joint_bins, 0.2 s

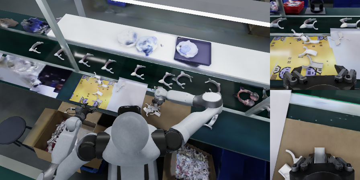R joints -148 -34 89 110 149 -19 53, 426 -238 18, 18 -2 -98, -13 -99 0, 28. L joints 105 -44 -56 -128 -48 35 4, 413 315 119, 78 -25 -58, -29 -96 2, 90. Camera -168 -9 1271, 52 -3 -85, -5 -100 0

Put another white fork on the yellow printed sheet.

140 134 132 136 139 122 139 48 128 128 128 128 128 128 128 255
